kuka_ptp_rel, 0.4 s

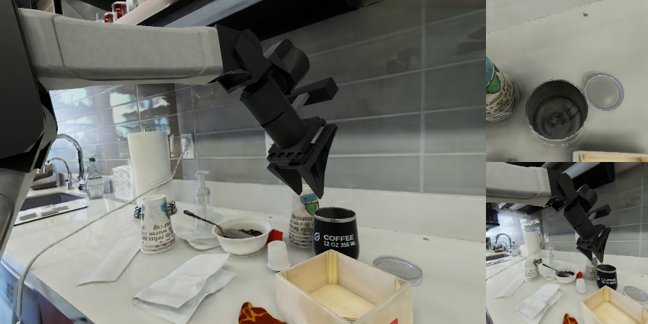R joints -12 112 118 -53 0 -1, 480 -103 177, 66 -14 -73, -19 -98 2, 45. Camera 118 -324 272, 69 72 -9, 72 -69 -7

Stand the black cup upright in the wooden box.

PTP_REL {A1 -0.78, A2 6.50, A3 8.30, A4 -2.22, A5 0.54, A6 0.45}
GRIP(44.1)
